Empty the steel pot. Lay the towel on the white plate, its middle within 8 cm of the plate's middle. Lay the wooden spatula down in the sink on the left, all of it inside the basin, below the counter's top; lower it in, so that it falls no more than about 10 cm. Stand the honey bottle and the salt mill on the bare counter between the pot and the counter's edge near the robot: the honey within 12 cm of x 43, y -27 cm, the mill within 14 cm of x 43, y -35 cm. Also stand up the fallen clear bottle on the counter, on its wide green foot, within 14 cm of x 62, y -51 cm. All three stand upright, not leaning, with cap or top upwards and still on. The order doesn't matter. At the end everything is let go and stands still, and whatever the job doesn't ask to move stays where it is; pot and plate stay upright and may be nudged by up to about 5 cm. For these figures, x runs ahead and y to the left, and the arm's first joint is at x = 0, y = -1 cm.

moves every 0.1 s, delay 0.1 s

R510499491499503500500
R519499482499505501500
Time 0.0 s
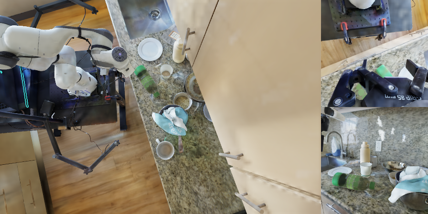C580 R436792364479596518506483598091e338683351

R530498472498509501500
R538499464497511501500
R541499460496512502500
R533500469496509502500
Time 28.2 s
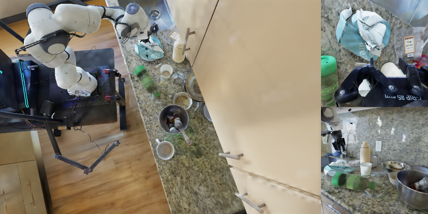C580 R488799417524597508573476564063e381681364

R496491462499503504500
R497495462500503504500
R501495456501504505500
R499495465501503504500
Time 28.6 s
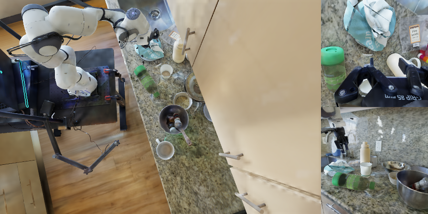C580 R489797406524597506577478560063e377680362

R500493464500503504500
R500493463500503504500
R501492458501504504500
R499493467501503504500
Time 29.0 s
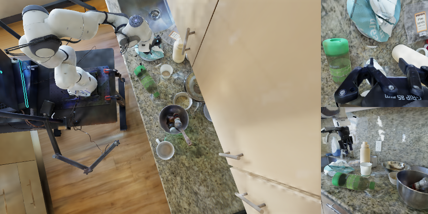C580 R492796394523597505580479556063e376680361

R500493466501503504500
R501493464501503504500
R503492459502504505500
R502492469502503504500
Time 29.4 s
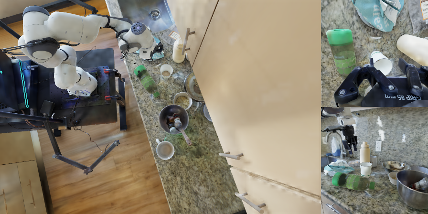C580 R494796382521598504583480551063e376680359

R504492468502503504500
R506492468502503504500
R508492462502503504500
R506493471502502504500
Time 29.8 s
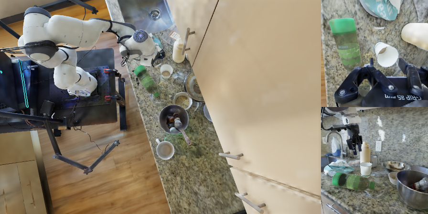C580 R496794371521598503586481546063e376680358

R508495470503502504500
R509496469503503505500
R512497463503503505500
R511498472503502505500
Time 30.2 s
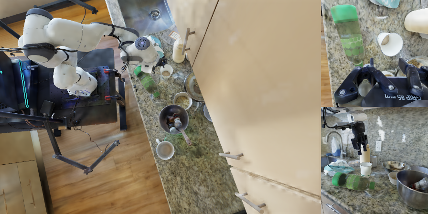C580 R498793360520598502589481542063e377680356

R513500471503502505500
R514501469503502505500
R516501464503503504500
R513501472503502504500
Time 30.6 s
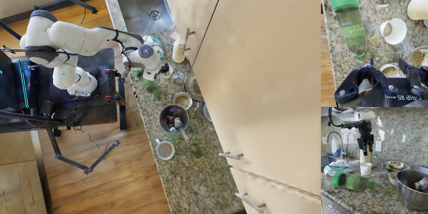C580 R501792349518598501591483537063e380681354

R514501471503502504500
R515501469504502504500
R517501464504503505500
R514501472504502504500
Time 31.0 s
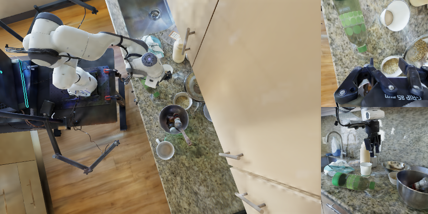C580 R504792338517599501593484533063e384682352

R516502471504502504500
R517503469504502504500
R519503464504502504500
R516503473504501504500
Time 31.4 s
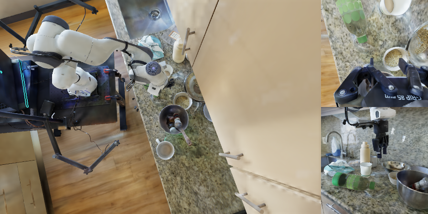C580 R508793327516599500595485528063e389683350

R517503471504501504500
R518504470504502504500
R520503464504502504500
R516503473504501503500
